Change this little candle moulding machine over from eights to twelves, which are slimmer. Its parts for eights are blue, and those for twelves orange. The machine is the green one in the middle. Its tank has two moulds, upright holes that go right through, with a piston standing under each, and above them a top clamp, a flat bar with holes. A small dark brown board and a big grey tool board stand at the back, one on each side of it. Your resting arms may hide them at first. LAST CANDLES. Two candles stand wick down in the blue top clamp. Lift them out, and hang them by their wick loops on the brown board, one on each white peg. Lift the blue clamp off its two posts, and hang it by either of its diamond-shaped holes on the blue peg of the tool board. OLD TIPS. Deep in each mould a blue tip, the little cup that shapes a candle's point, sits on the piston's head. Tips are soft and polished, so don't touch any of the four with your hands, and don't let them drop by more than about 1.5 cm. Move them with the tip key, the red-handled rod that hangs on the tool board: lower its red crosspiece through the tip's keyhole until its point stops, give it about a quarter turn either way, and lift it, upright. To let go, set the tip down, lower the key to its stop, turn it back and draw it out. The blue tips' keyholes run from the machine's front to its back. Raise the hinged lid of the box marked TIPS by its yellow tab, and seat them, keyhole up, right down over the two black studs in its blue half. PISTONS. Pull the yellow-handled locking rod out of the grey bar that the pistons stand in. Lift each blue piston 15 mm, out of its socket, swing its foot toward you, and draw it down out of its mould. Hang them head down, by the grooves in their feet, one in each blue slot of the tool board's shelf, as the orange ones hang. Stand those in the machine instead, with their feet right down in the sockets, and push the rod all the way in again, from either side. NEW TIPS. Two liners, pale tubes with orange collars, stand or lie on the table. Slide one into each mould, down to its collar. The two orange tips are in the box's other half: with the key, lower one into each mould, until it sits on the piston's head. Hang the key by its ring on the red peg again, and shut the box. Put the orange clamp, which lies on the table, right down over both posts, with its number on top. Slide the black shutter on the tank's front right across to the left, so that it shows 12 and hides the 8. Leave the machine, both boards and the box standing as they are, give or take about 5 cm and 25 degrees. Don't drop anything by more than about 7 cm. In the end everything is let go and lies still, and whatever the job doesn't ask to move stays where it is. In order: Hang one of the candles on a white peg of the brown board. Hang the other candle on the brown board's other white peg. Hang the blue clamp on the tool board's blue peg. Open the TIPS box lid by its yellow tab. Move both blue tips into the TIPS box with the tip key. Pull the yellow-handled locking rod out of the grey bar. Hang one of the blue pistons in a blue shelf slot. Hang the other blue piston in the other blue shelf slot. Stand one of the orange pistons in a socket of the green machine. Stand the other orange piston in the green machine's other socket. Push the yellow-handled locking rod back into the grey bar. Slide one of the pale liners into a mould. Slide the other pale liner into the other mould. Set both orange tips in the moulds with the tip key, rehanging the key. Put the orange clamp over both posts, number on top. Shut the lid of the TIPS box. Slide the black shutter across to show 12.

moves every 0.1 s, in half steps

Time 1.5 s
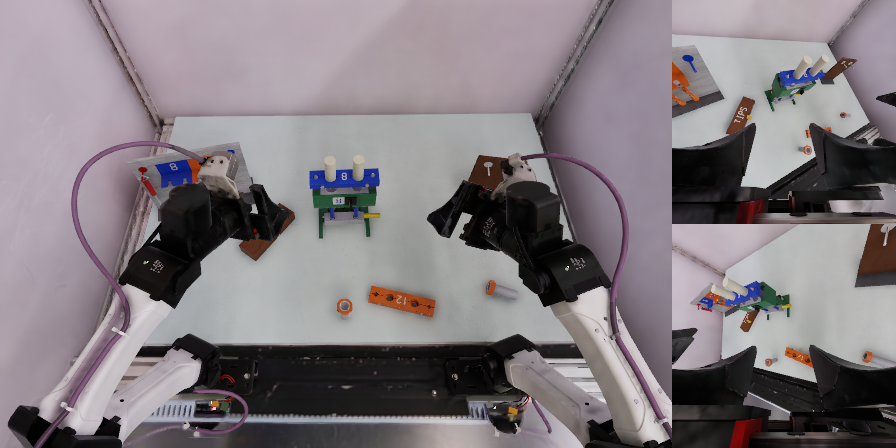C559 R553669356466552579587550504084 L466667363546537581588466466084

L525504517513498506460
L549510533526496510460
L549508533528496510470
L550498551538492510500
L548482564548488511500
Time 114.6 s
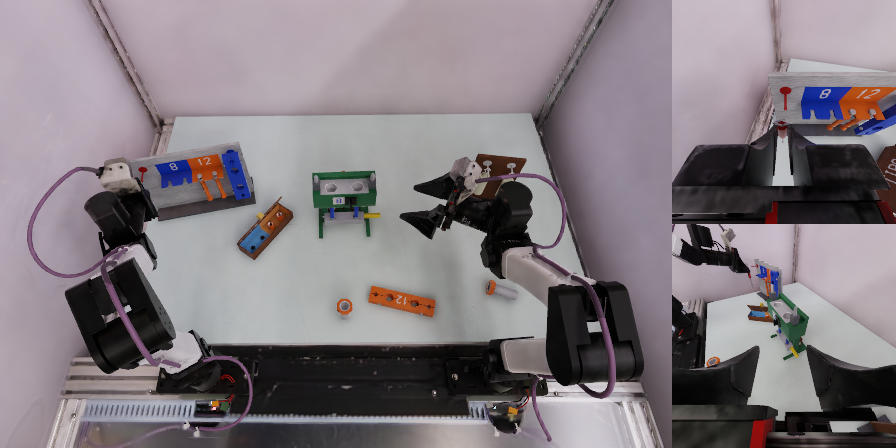C559 R537682376410501544544500590075 L386697394477524594597500523014

L516510485
L514508486
L514508486
L512506488
L507500495
L504498497
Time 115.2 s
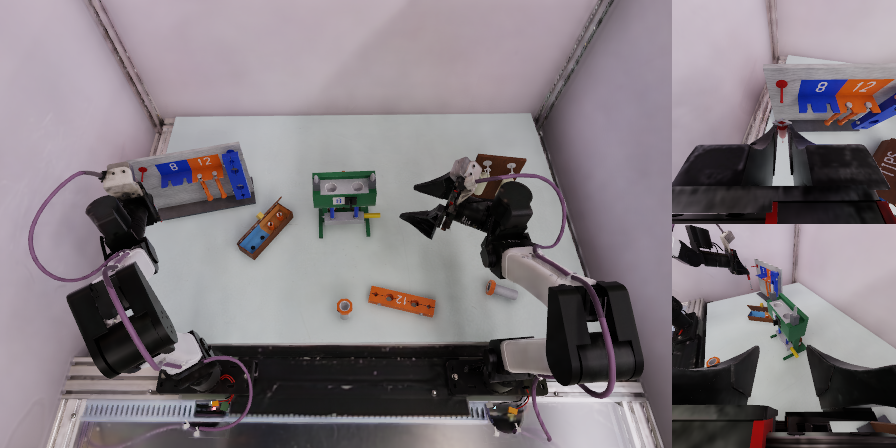C559 R537682376410501544544499590075 L388699392480525595598499521014

hold
hold
hold
hold
hold
R472510490498502498460
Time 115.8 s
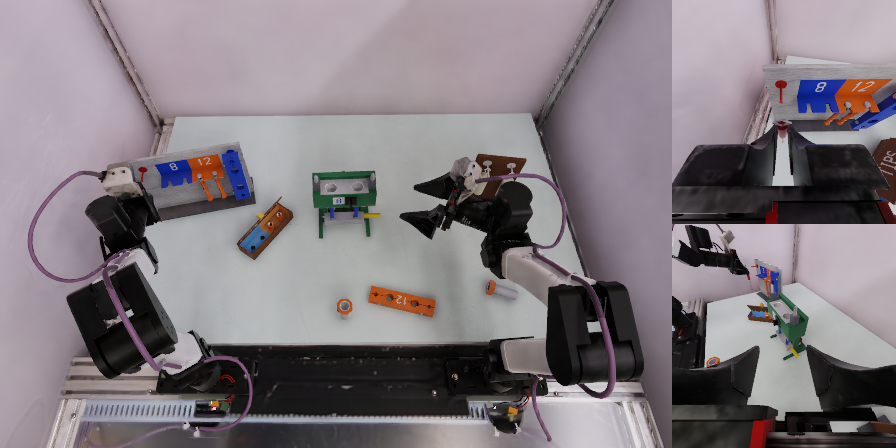C559 R537682376410501544544499590075 L388698392480525595598499521014

R446518480495504495460
R423528471495506493460
R442530474493508493469
R450540479490516489474
R453554481486520488487
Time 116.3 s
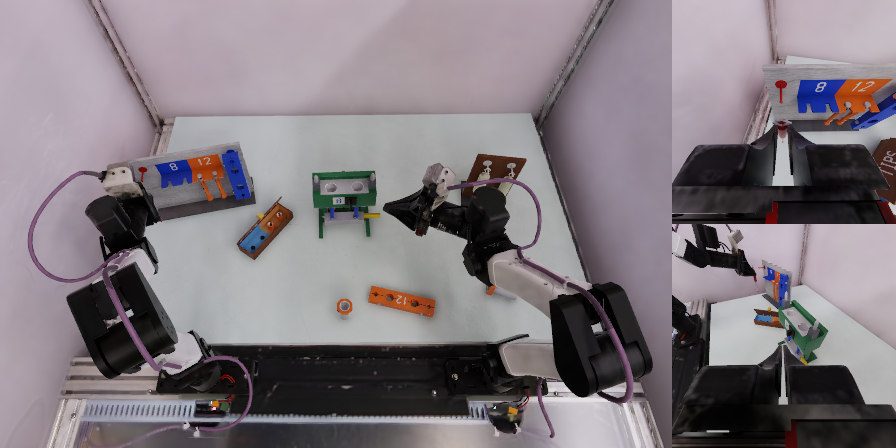C559 R523681372410502543543498590002 L388698392480525595598499521014

R437562473486520486500
R454558477486516488500
R459562486488520486500
R458568492485522484500
R444574488485520484500
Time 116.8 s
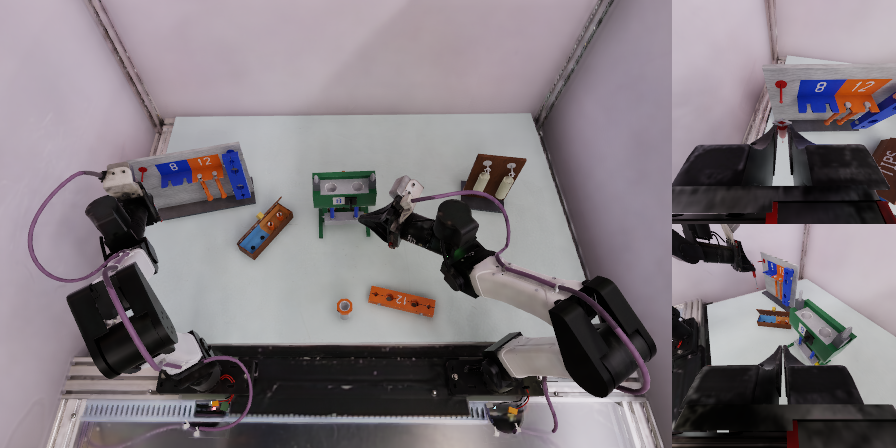C559 R510686366412507547547499588002 L388698392480525595598499521014

R432576490485516482500
R434566504487520484500
R440546515492520489500
R437536522495518491500
R437538526495516493500
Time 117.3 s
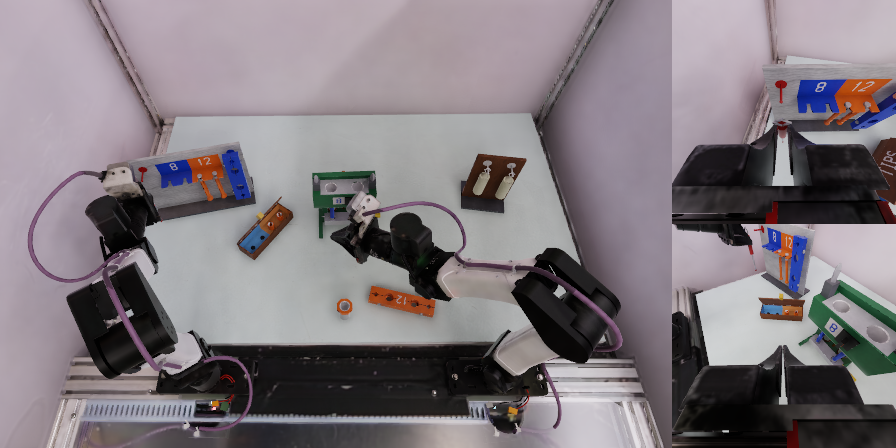C559 R496697364415519549550500586002 L388698392480525595598499521014

R443530527497514494500
R441534527497514494500
R438532530497512496500
R445524526498510498500
R441530527495510497500
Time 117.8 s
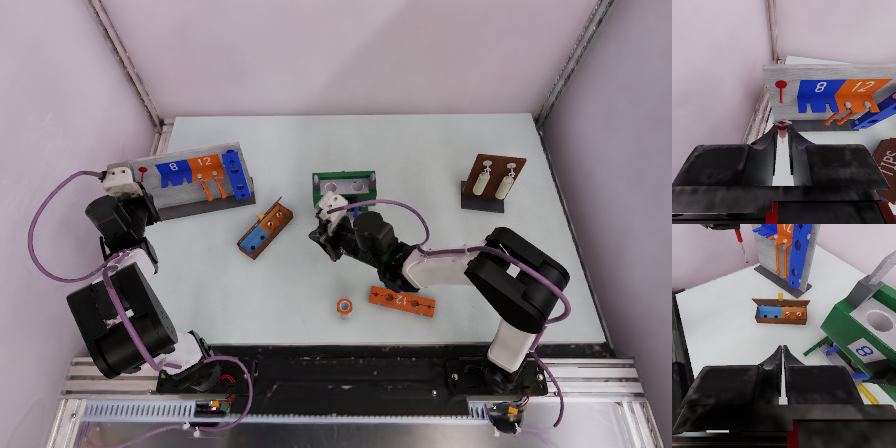C559 R484705369419525553554499584002 L388698392480525595598499521014

R439534527495510497500
R445530524495508497500
R443542525495508495500
R445548524493508491500
R456538519493506493500
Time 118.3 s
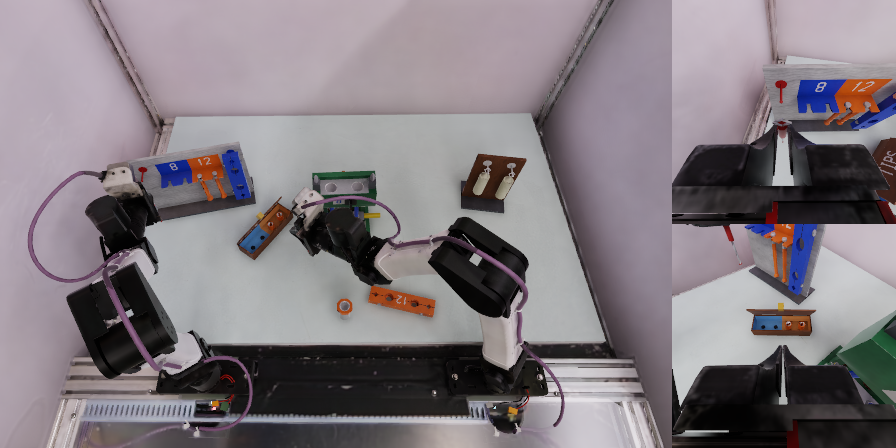C559 R471710376421527555557499582002 L388698392480525595598499521014

R460538516493504493500
R468536515493504495500
R474530514495504495500
R474532514495504497500
R479530509495504495500
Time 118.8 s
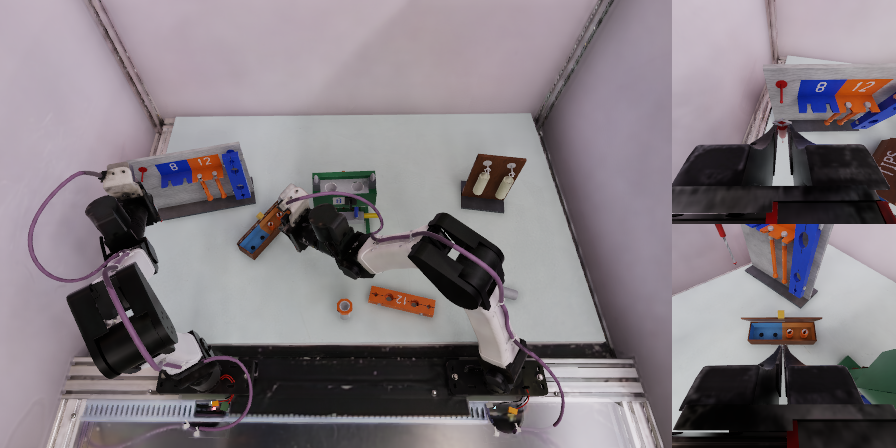C559 R464714380422529556558500581002 L388698392480525595598499521014

R475526510
R482522505
R486522502
R488524502
R484524504
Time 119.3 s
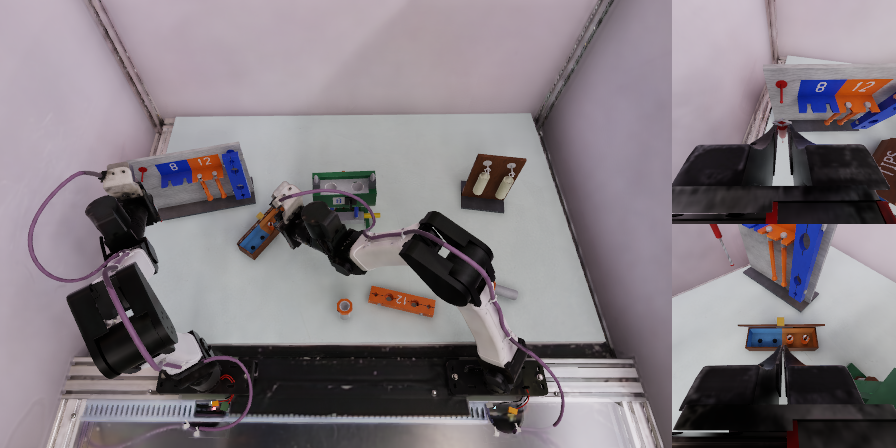C559 R461715382422529556559499581002 L388698392480525595598499521014

R484526504
R486526502
R488524502
R492520499
R495518497
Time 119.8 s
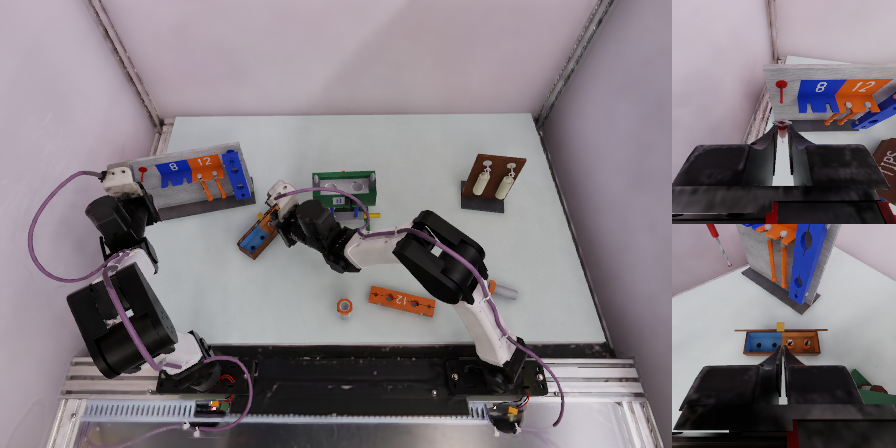C559 R458716384423529556559499581002 L388698392480525595598499521014

R499518494
R499516494
R499516494
R499516494
R499512496
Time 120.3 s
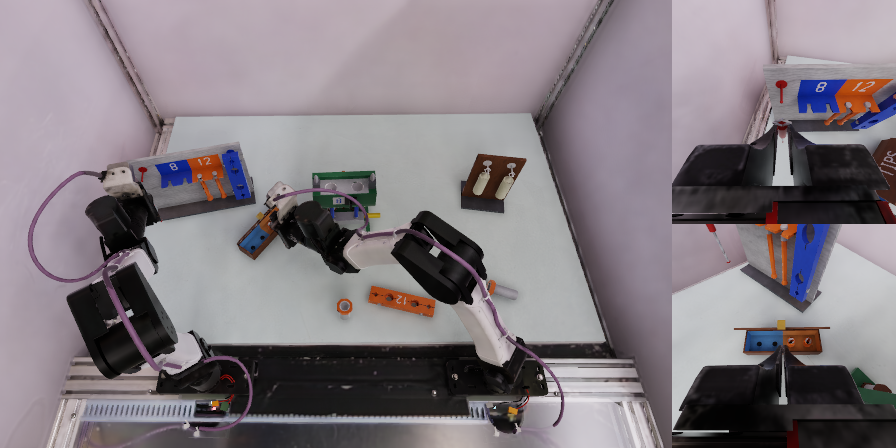C559 R458718383423531556559500581002 L388698392480525595598499521014

R500506498
hold
hold
hold
R493496505
R485498510
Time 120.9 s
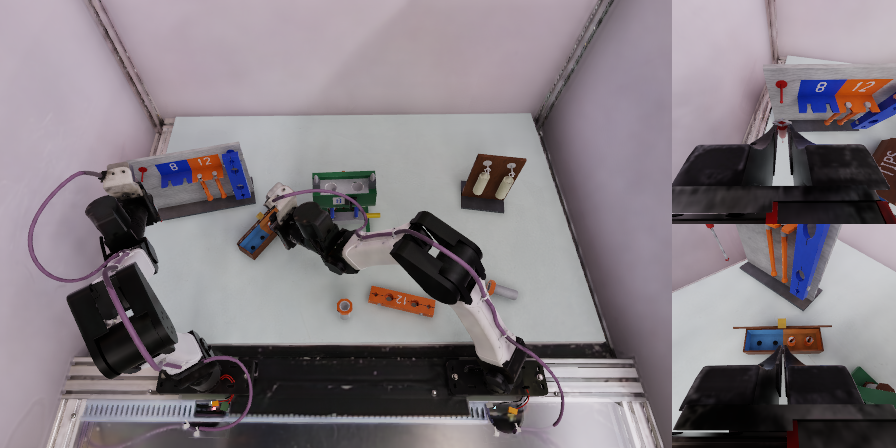C559 R458718384424531557559500580002 L388698392480525595598499521014

R478498513
R478502513
R482506513
R483506511
R485504510
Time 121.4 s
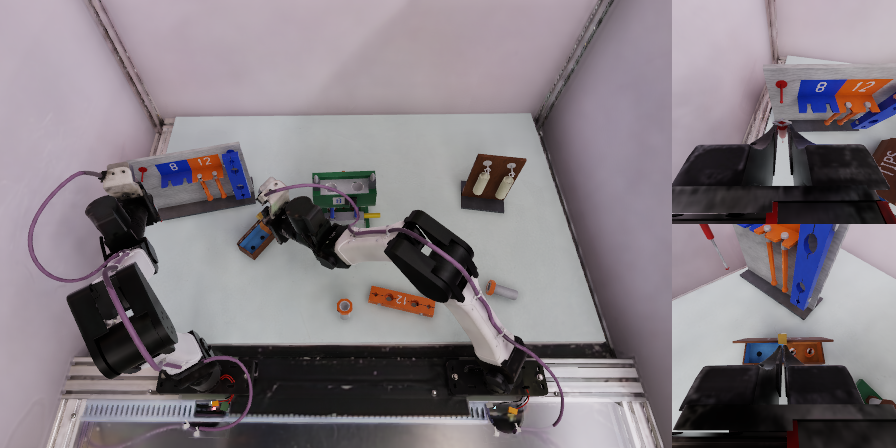C559 R453717387423530557560500580002 L388698392480525595598499521014

R485504508
R487504508
R487504508
R487504510
R485504510
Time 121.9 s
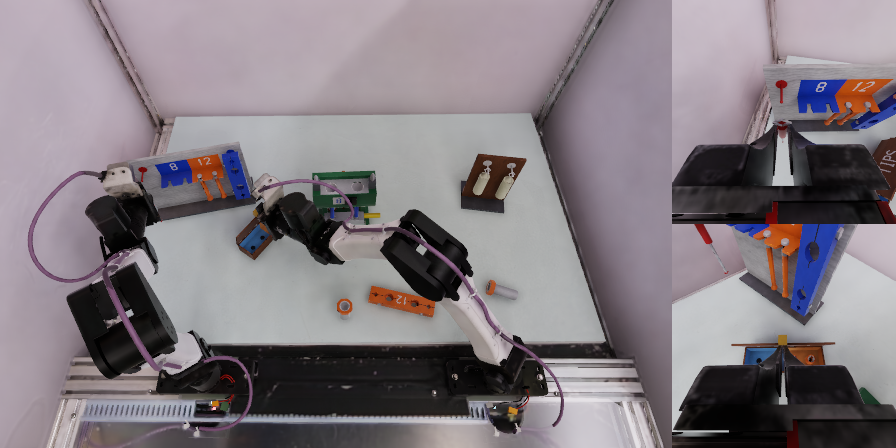C559 R450717389423530557560500580002 L388698392480525595598499521014

R491504507
R491504507
R491504507
R491504505
R496504503
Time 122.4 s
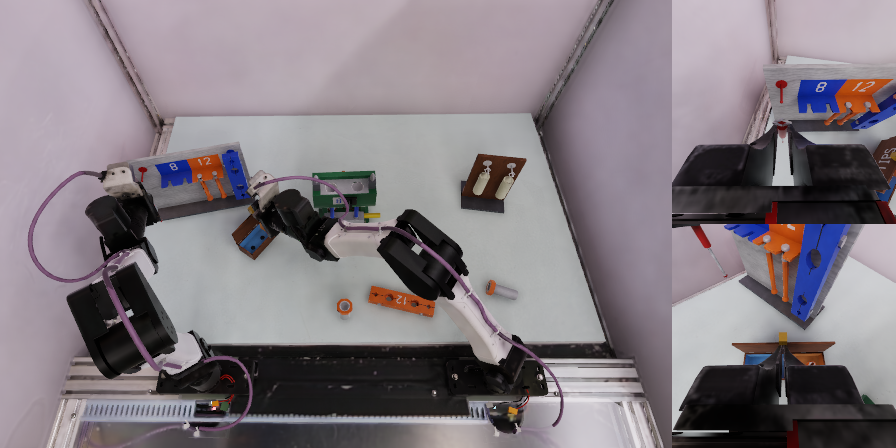C559 R448717390423530557560500580002 L388698392480525595598499521014

R500504500
R502504500
R500504500
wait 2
R511502492 L527488506
R522500485 L556476510500502500490
R531498477 L576464511500504500490
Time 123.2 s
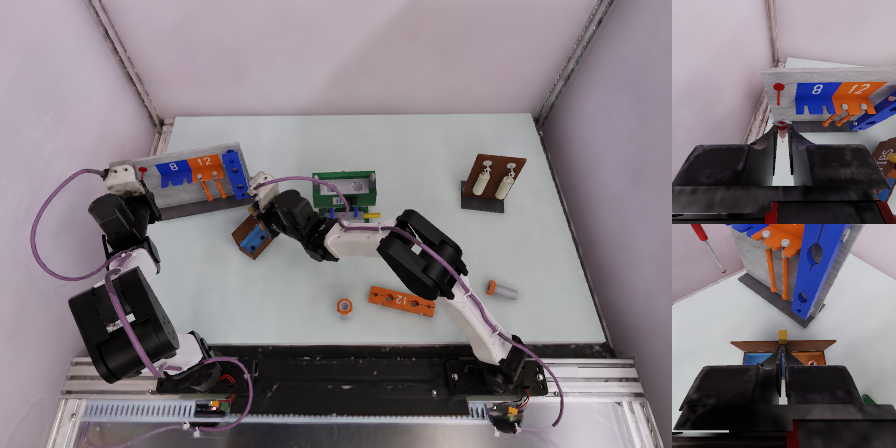C559 R449719390424532556560500580002 L391695393480523595598501520014

R531496477 L570474510
R538466472503498506500 L564482507495500495490
R542432469508498511500 L562488507493496493490
R553416462510498515500 L576482511493498493490
R538412472511498517500 L563476513497500494490
